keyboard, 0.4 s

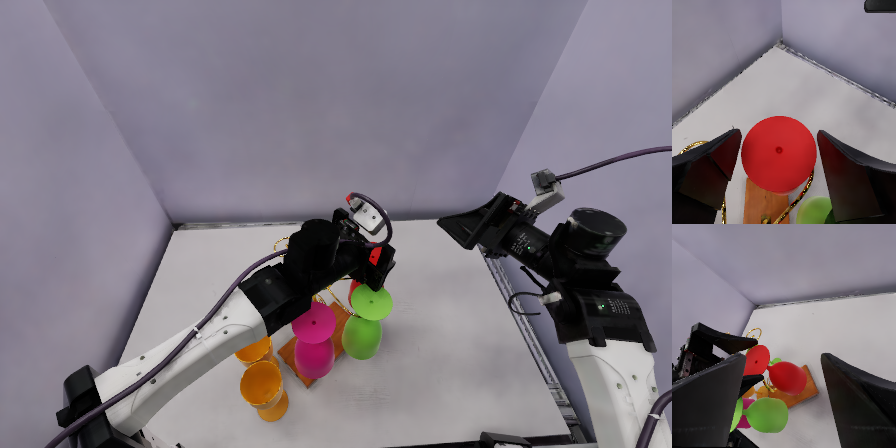R 223 401 386, -51 10 86, 74 56 37, 78. L 81 478 388, 72 20 66, 67 2 -74, 78. Camera 831, 0 72 69, 100 0 0

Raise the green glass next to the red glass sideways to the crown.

L> r13
